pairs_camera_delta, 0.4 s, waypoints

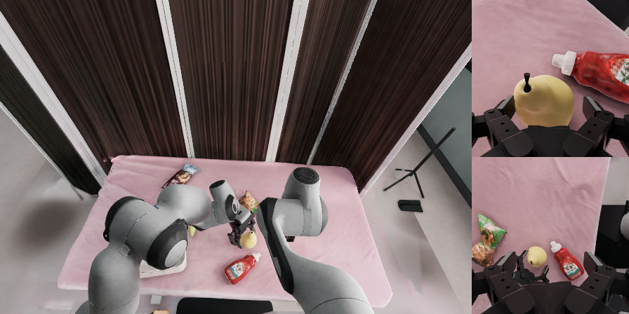R 181 258 905, -2 64 77, -1 77 -64, 85. L 52 381 1128, 39 83 40, -65 56 -51, 85. Camera 1155, 1 -65 -76

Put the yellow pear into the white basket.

L: position x=+6 y=+8 z=+13 rotation rx=+1.5 ry=-0.7 rz=-0.1
